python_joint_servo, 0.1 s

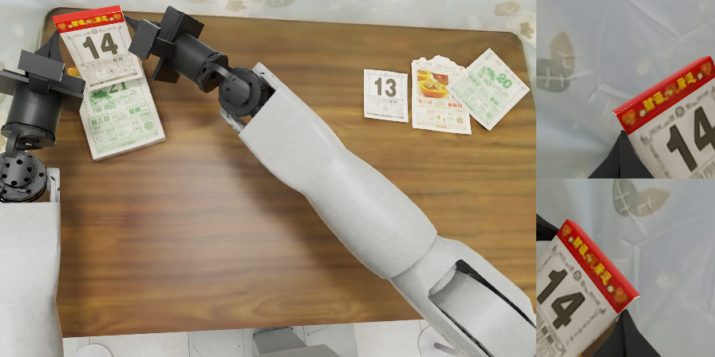R joints -19 0 39 72 20 6 11, 650 227 144, 65 76 -7, 67 -53 52, 0. L joints -8 21 3 -94 -5 -9 11, 622 335 148, 98 -21 -1, -19 -88 -44, 0. Camera 279 123 634, 21 -14 -97, -12 -99 12
right.servo_j([-0.328, -0.002, 0.679, 1.252, 0.347, 0.099, 0.191])
right.gripper.move(0.000)
left.servo_j([-0.144, 0.358, 0.053, -1.638, -0.087, -0.149, 0.188])
left.gripper.move(0.000)

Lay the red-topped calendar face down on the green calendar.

right.servo_j([-0.354, 0.001, 0.714, 1.228, 0.342, 0.128, 0.165])
left.servo_j([-0.131, 0.366, 0.042, -1.623, -0.091, -0.178, 0.194])
